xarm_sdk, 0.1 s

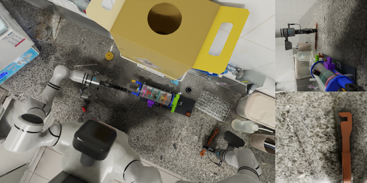R 165 -538 12, -9 2 -100, -18 -98 0, 21. L 279 28 77, 15 -94 -30, -2 30 -95, 33. Camera 216 -84 933, 10 4 -99, 41 -91 0
right.set_servo_cartesian([165.1, -537.6, 11.9, -179.9, 5.2, -10.6])
right.set_gripper_position(284)
left.set_servo_cartesian([278.5, 28.2, 77.1, -107.6, 1.3, -171.6])
left.set_gripper_position(455)

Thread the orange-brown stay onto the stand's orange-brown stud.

right.set_servo_cartesian([165.1, -537.6, 11.9, -180.0, 5.2, -10.6])
right.set_gripper_position(238)
left.set_servo_cartesian([278.5, 28.2, 77.0, -107.7, 1.2, -171.6])
left.set_gripper_position(464)
